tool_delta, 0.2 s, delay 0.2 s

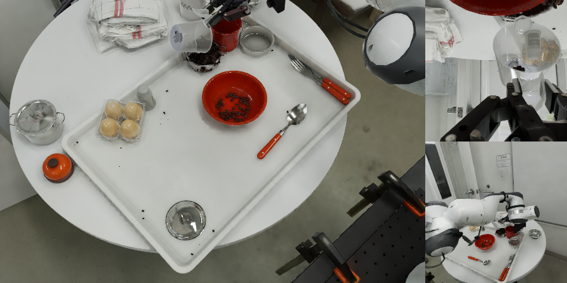R -10 666 684, -78 47 -42, 46 -3 -89, 25. Camera 828, 0 89 46, 100 0 0

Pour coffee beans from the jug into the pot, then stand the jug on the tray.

R499499501500501500475
